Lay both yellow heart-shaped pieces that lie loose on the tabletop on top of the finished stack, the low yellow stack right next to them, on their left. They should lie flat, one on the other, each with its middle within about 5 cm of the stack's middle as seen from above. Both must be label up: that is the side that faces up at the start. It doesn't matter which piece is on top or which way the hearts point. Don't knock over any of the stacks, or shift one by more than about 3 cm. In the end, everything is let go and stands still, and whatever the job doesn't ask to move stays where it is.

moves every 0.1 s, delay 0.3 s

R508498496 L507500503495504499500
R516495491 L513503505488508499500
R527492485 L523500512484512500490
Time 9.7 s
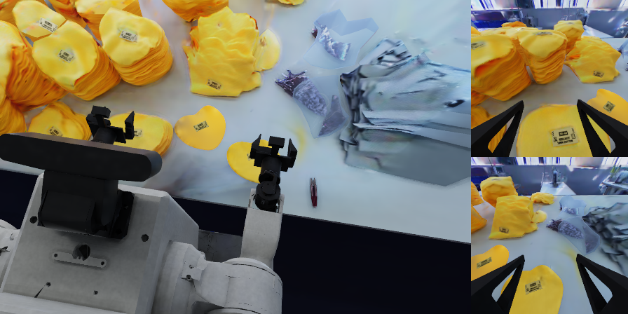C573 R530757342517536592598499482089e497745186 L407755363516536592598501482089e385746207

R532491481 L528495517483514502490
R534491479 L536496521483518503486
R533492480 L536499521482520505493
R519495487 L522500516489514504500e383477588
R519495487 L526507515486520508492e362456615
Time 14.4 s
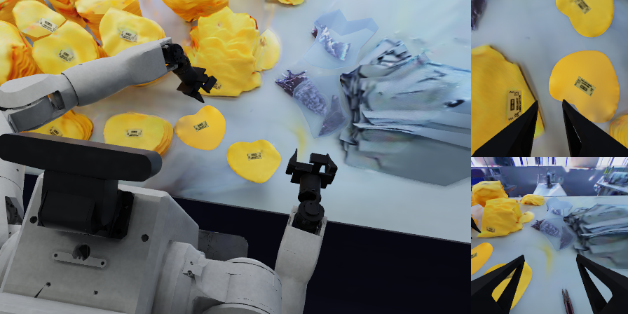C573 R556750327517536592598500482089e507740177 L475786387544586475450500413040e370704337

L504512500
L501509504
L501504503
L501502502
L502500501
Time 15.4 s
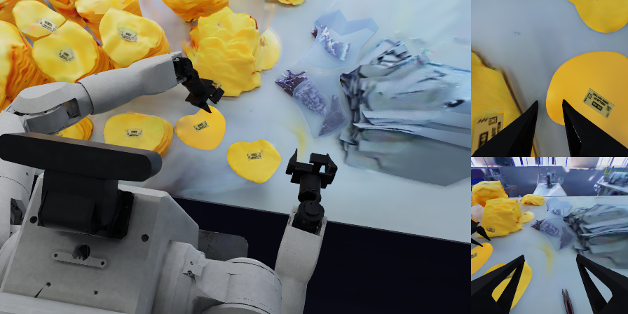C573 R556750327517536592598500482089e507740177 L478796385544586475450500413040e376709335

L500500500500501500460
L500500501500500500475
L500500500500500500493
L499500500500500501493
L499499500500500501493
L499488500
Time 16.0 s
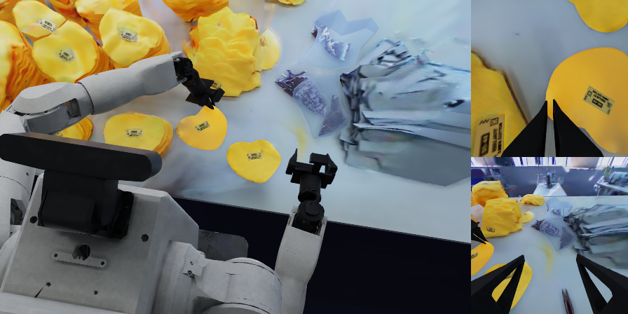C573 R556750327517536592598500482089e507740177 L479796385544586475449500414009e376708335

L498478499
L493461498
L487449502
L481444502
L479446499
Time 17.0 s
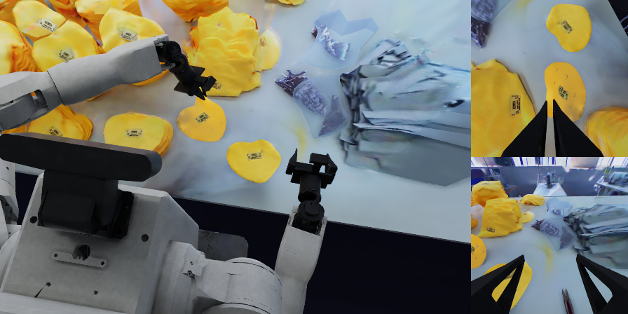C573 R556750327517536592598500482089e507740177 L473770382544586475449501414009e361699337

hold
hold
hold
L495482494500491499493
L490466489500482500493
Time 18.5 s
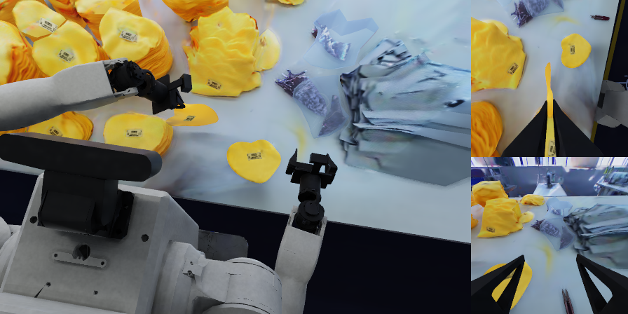C573 R556750327517536592598500482089e507740177 L458743362552585507515499401009e328692320

L392494405495445506493e423457410
L379501404494448507493e419448395
L377523429493457508493e427449397
L379542457494465508493e438452405
L388558486495472507493e453462422
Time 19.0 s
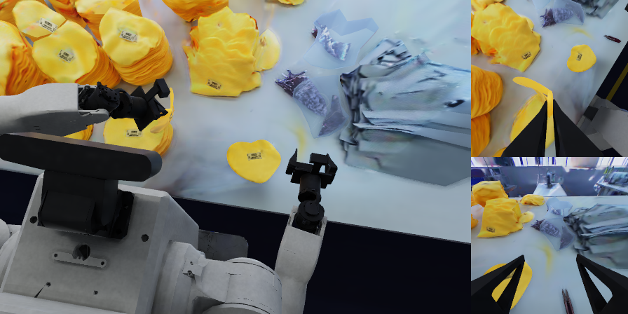C573 R556750327517536592598500482089e507740177 L444734348549582530551500414009e312682307

L399570511496478506493e467473441
L412575530497485505493e480486461
L430572542498491505493e494500484
L457555546499497502493
L475544544
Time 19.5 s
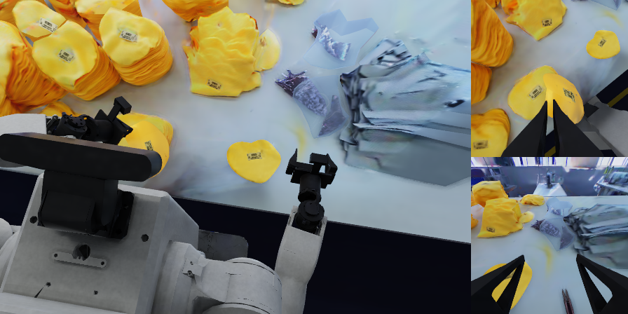C573 R556750327517536592598500482089e507740177 L410754347536586537573499432009e299675289

L482532534
L484522524
L495508509
L498502504
hold
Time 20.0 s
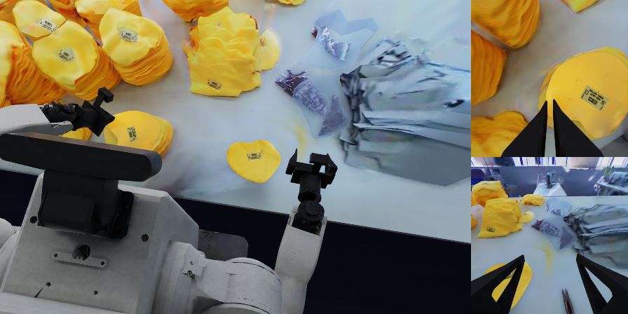C573 R556750327517536592598500482089e507740177 L395774365533587538575500434009e299677287

hold
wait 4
L500500500500500500519
L500500500500500500519
L500500500500500500516
hold
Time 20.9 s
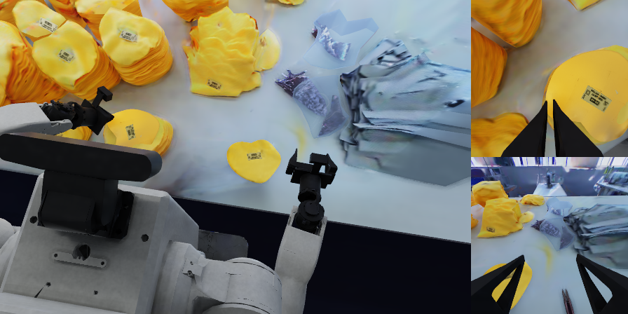C573 R556750327517536592598500482089e507740177 L394776366533587537575500434010e299678288

hold
hold
hold
L510488498500502500500
L520477495500504500500
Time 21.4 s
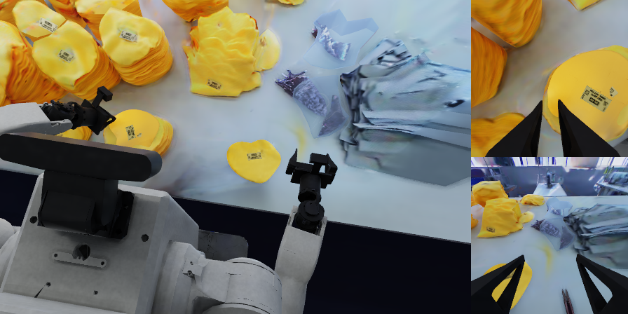C573 R556750327517536592598500482089e507740177 L394776366533587537575500434026e300678288

L544472492501506500505
L562474491502507500505
L577486485500510499506
L582493482499511498500
L579500484500510499506
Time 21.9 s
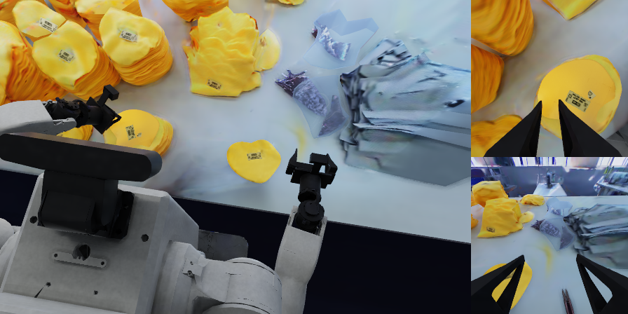C573 R556750327517536592598500482089e507740177 L404768364534587537572501430028e302679291

L577503484500509499500e543541533
L579508483500510499505e549542533
L583511482499510499500e556541535
L586518479499511500500e563539537
L590519479500511500500e570536538
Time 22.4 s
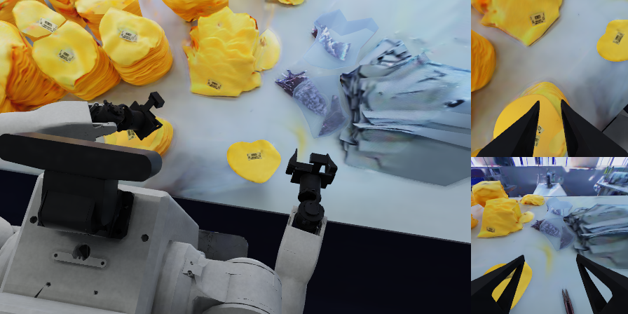C573 R556750327517536592598500482089e507740177 L442766357541586531559501419036e319695308

L595522479500512500500e578534538
L600525480501513500500e585531538
L592525483501510500500e581528532
L583526484501507500500e576525525
L564520487501505500500e559518519
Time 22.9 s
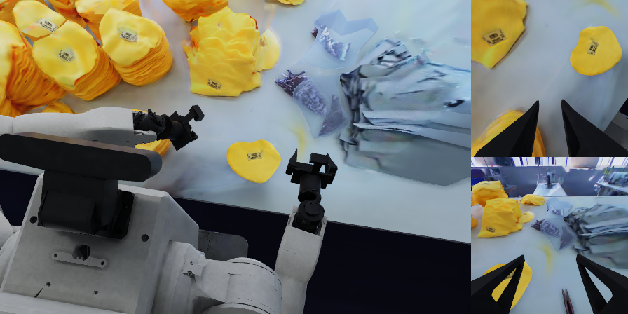C573 R556750327517536592598500482089e507740177 L470774349545586523549498413037e340707319

L544514491501503500500e542510513
L524504496e522504507
L505499503
L497499507
L496500506
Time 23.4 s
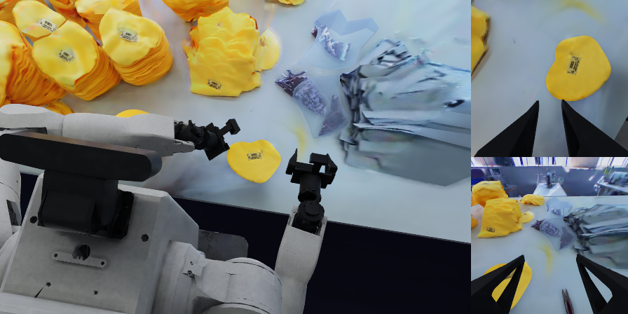C573 R556750327517536592598500482089e507740177 L492782343546586520542499409037e360714326

L497500504
L497499504
L498499503
L499499502
hold
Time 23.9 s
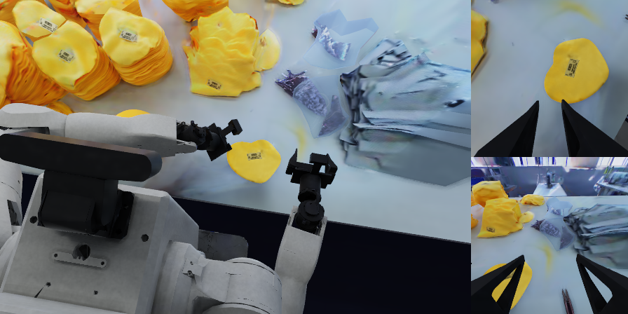C573 R556750327517536592598500482089e507740177 L492781344546586521542500409037e361714326

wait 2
L506509503
L513517507
L518527508
L522530502499500500500
L516525500
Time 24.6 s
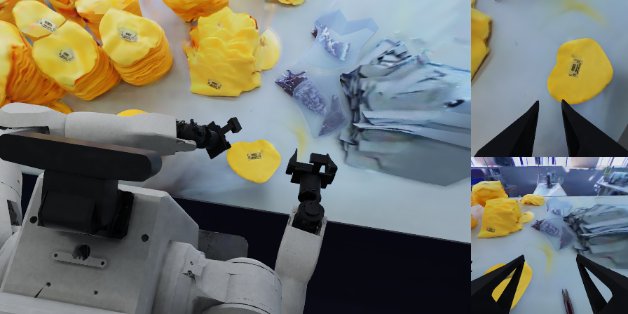C573 R556750327517536592598500482089e507740177 L492783347545586522543500410037e362714326

L510521497
L505515495
L503512495e503510492
L502508496e501508493
L502505493
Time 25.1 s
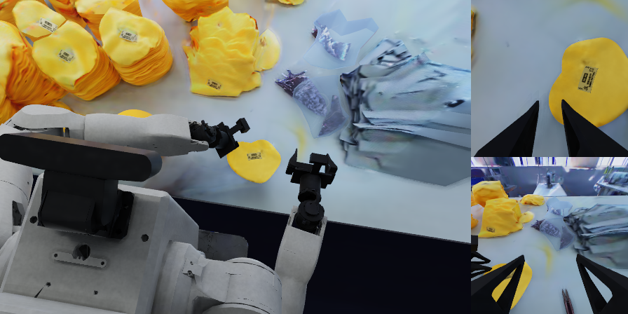C573 R556750327517536592598500482089e507740177 L498794350545587522544501410037e370718327

L502503493
L502501495
L502501496
L502501496
L502501496
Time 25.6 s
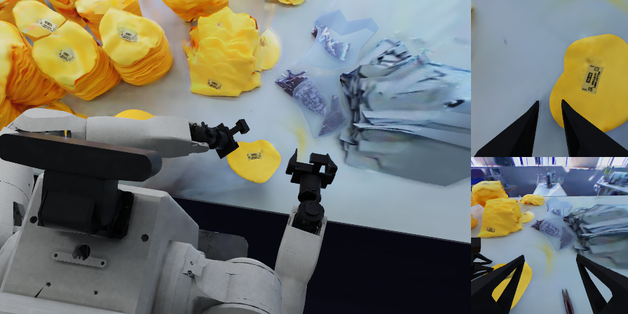C573 R556750327517536592598500482089e507740177 L498796350545586523544501410037e370719325

L502501497
L501501498
hold
hold
hold
L500500501500500500463
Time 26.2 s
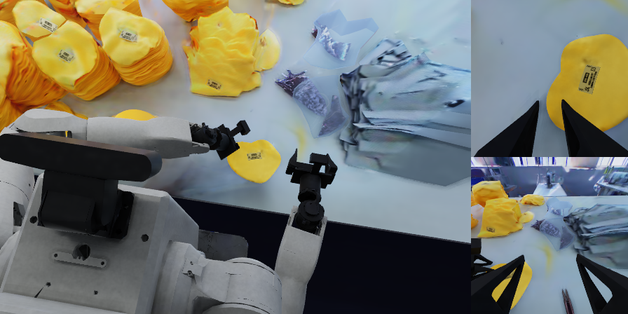C573 R556750327517536592598500482089e507740177 L499796349545586522544500410037e371720325

L500500500500500500463
L500500500500500500477
L500500501500500500492
L500500500500500500492
L500500500500500500492
L501489500
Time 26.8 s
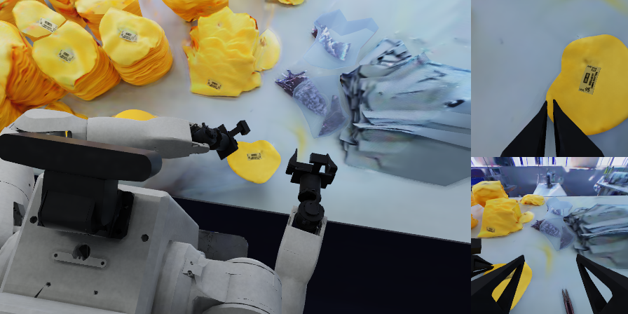C573 R556750327517536592598500482089e507740177 L499796349545586522544500410009e370719325

L501478499
L505461496
L508450495
L512446494
L514448491
L509470493e505487512
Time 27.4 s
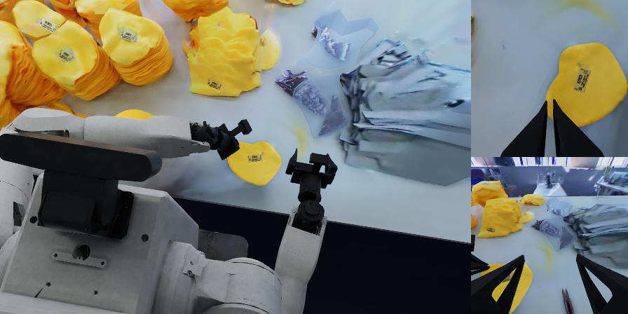C573 R556750327517536592598500482089e507740177 L500787346545587521544499410009e370719326

L506488495e503488511
L501498502
L500496507
L499499504
L499499503
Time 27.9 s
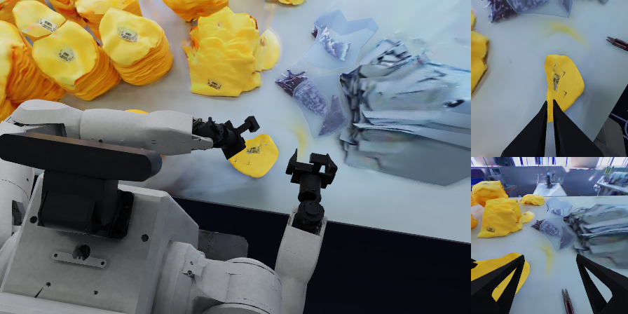C573 R556750327517536592598500482089e507740177 L505771343545587521543499410009e372715329

L499500502
L499499502
L499499502
hold
hold
L491484500500497500492
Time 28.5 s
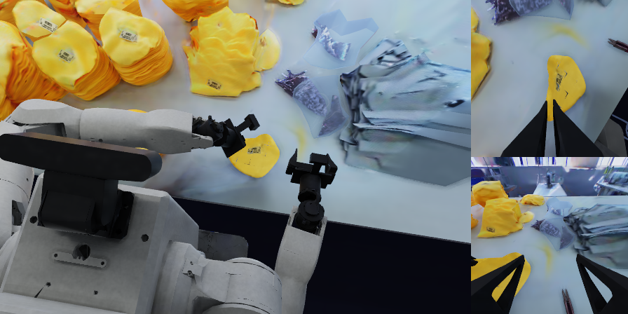C573 R556750327517536592598500482089e507740177 L504771343545587521543499410009e372715330

L481469499500495500492
L464459498500492499492e464479504
L450463497500491500492e454472503
L438468499500491500492
L435470506502490500492
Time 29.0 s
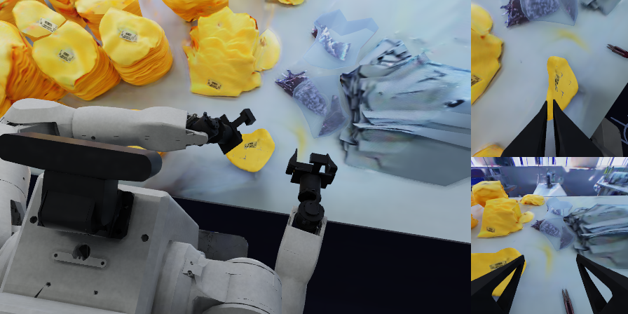C573 R556750327517536592598500482089e507740177 L500763344544586524549500413009e367713329

L430480502500489501492e437467486
L426485499499489501492e435461482
L423484503500489500492e432459474
L418483509501487500492e429460464
L412489509500489501492e426458453
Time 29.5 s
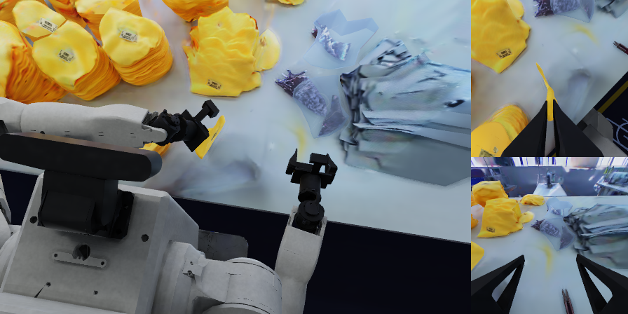C573 R556750327517536592598500482089e507740177 L471751342539587529562499421009e341700325

L406493509500492501492e423455443
L402501514500494501492e425454435
L397508520501495500492e428454428
L394522524500496501492e435457426
L392534526500497501492e442461427
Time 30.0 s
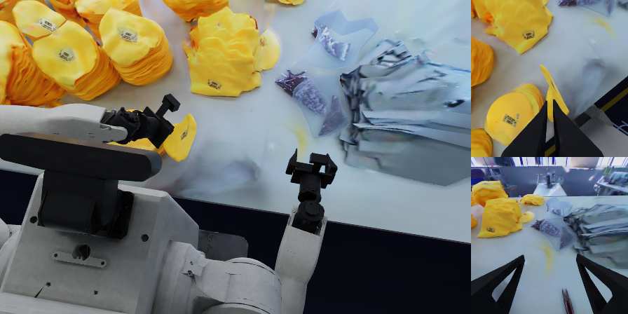C573 R556750327517536592598500482089e507740177 L448747346537587534569499428009e321688315

L392547526e452468433
L393557528499498502492e462475441
L399564525498498503492e473483453
L411565521498497504492e484491468
L443547511498497503492
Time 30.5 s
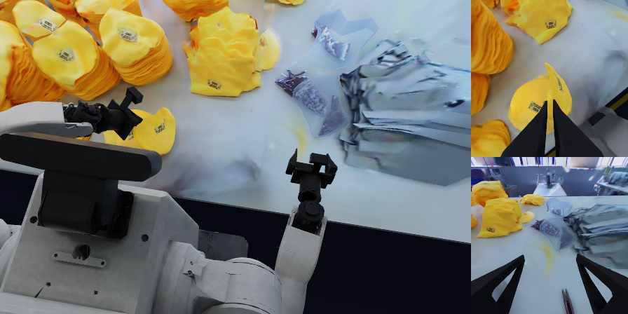C573 R556750327517536592598500482089e507740177 L421753355539585536570499429009e304678298

L478526502
L500509500
L500504500
L502502499
L502501498
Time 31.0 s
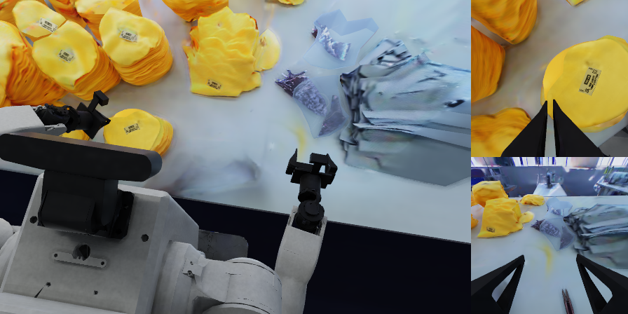C573 R556750327517536592598500482089e507740177 L392775363535586536572500430009e298674286

L502502498
L502502498
L502501498
L501501498
hold
hold
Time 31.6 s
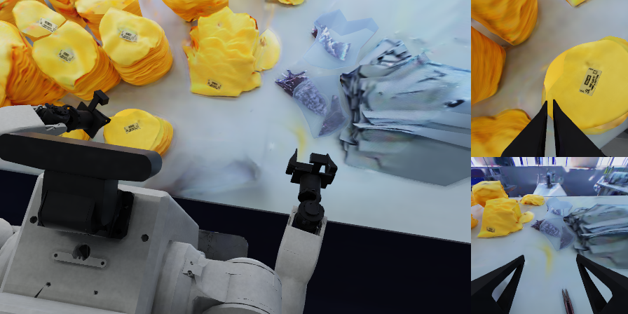C573 R556750327517536592598500482089e507740177 L392775363535586536572500430009e298674286

hold
hold
L500500500500500500518
L500500500500500500518
L500500500500500500516
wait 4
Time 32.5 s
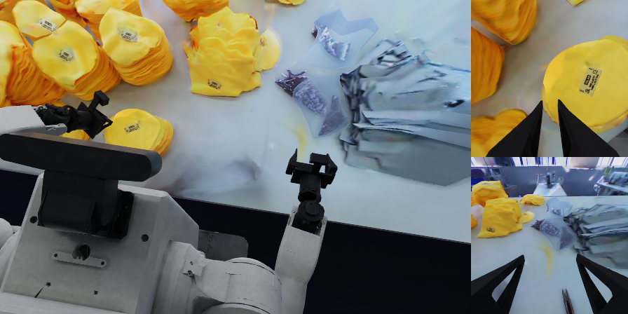C573 R556750327517536592598500482089e507740177 L392775363535587536572500430025e298674286

L499484499500500500514
L498469498500500500514
L494448496501500500531
L488435498502499500525
L487444497502499500524
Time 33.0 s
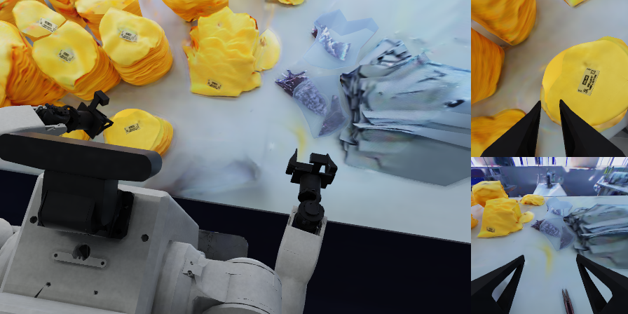C573 R556750327517536592598500482089e507740177 L392773362536587535571499430034e297673285

L488460497501499501512
L493482497500500501507
L498493499
L501497501
L500498501
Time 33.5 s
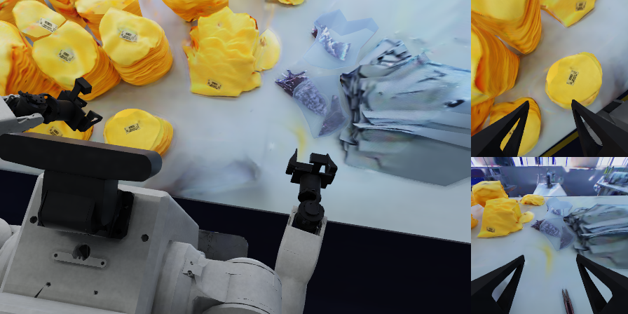C573 R556750327517536592598500482089e507740177 L388750360535586536572500430071e292662276

L500498501
L500498501
hold
hold
hold
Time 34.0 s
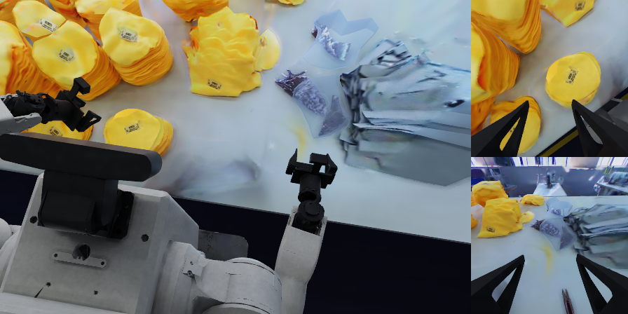C573 R556750327517536592598500482089e507740177 L388749359535586536572500430071e292662275

hold
hold
hold
hold
hold
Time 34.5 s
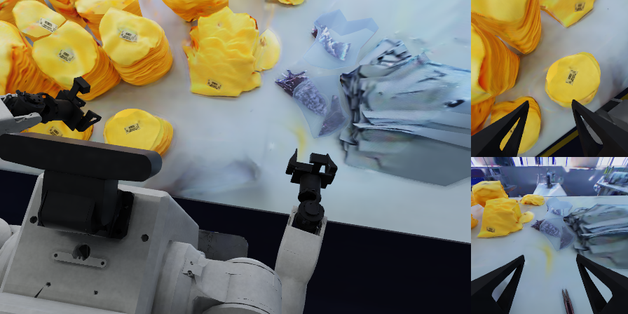C573 R556750327517536592598500482089e507740177 L388749360535586536572500430071e292661275

hold
hold
hold
hold
hold
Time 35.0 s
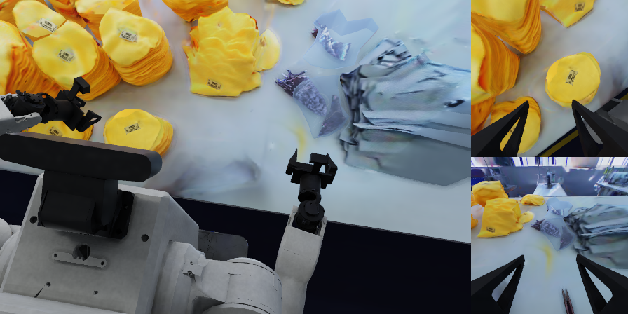C573 R556750327517536592598500482089e507740177 L388749360535586536572500430071e292661275

hold
hold
hold
hold
hold
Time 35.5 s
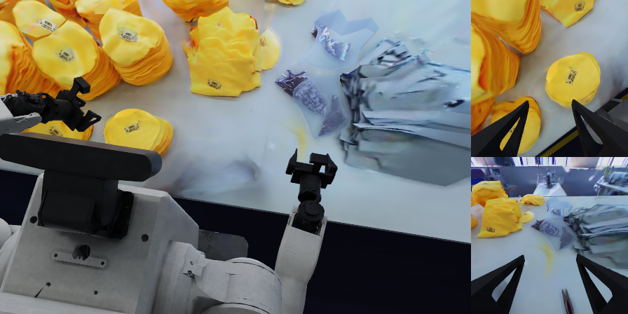C573 R556750327517536592598500482089e507740177 L388749360535586536572500430071e292661275

done
